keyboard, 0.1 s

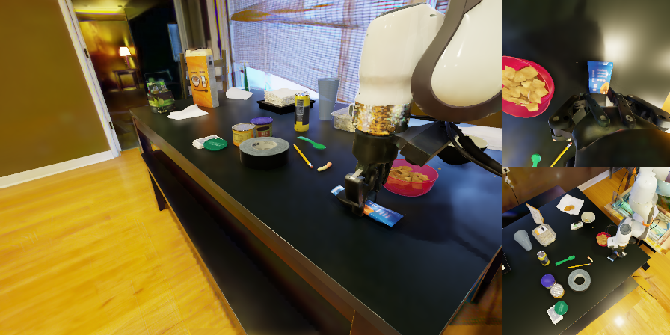R 216 314 415, 1 100 0, -78 1 -63, 45. Camera 330, -3 45 89, 100 7 0

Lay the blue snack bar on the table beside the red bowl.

> x40
